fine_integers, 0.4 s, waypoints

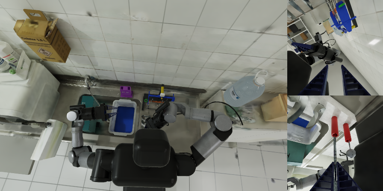R 175 0 313, -30 48 -82, -85 -53 0, 8. L 311 192 380, 16 -99 0, 89 14 44, 29. Camera 53 12 1326, 37 0 -93, 2 -100 1
17486,11,31325,-24047,13378,7563,760,31107,19194,38044,13033,9623,-7490,2903

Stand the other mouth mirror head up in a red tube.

17378,11,30492,-24073,13348,7580,0,31105,19193,38065,13052,9624,-7470,3032
